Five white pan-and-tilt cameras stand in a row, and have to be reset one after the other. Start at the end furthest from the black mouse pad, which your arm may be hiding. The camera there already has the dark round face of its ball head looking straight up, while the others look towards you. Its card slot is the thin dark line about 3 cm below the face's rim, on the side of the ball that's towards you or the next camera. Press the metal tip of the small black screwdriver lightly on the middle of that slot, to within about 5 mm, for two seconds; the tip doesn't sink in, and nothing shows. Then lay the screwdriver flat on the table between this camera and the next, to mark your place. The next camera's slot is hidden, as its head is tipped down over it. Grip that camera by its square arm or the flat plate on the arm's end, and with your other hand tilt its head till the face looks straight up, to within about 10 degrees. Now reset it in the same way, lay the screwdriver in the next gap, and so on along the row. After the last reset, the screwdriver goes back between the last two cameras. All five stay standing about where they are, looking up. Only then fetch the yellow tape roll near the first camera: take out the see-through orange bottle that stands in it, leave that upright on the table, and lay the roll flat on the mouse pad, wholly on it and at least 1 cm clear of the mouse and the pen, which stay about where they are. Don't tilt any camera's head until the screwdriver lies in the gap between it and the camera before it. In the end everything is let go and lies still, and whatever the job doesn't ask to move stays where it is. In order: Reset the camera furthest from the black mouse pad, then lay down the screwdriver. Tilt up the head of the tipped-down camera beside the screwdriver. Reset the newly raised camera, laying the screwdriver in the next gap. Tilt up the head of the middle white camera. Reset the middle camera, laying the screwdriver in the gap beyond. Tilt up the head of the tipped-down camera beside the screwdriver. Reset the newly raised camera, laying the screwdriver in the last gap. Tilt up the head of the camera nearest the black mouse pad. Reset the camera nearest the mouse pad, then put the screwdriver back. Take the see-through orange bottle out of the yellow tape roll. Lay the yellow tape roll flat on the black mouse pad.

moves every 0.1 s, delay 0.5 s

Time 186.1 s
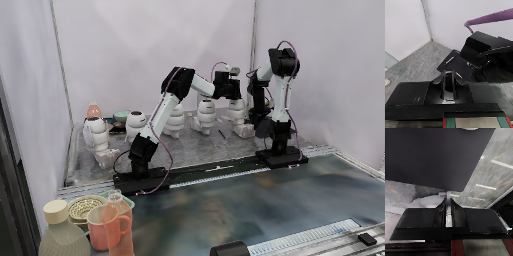C522 R581638594515599505555496417010 L561597616561510579579498439016

L499505502
L500511502
L500511502
L500510502
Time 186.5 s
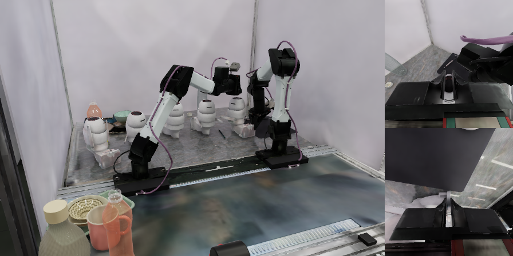C522 R581638594515599505555496417010 L561587615561504579579498439016

L501511502
L500510502
L500510502
L500510502
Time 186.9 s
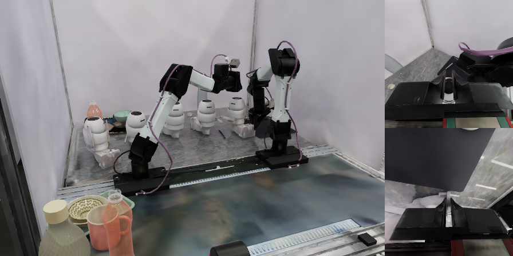C522 R581638594515599505555496417010 L561585615561503579579498439016

L500510502
L500509501
L501509501
L501507500
L500505500
L500502500
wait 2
L490503483491492500500
L481505466482484500500
